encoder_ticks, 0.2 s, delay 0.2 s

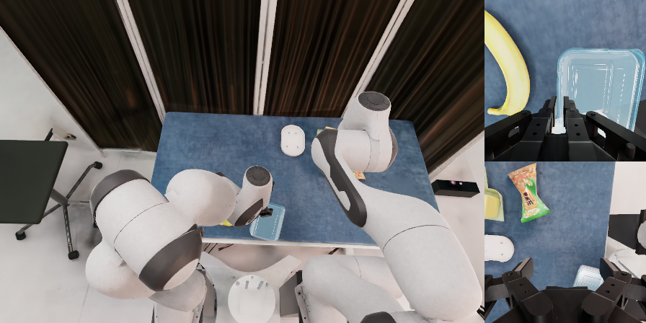R joints -1 -40 0 -153 -1 113 45, 336 -258 318, 1 -1 -100, -100 1 -1, 85. L joints -22 -4 -25 -163 -7 159 -70, 253 -12 88, 0 -1 -100, -28 -96 1, 9. Camera -108 41 1160, 48 0 -88, 1 -100 1
2036,1588,2052,308,2040,3336,2561,85,1799,2001,1760,196,1971,3858,1254,9

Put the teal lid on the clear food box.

2036,1588,2052,308,2040,3336,2561,85,1794,2001,1760,195,1971,3859,1247,0
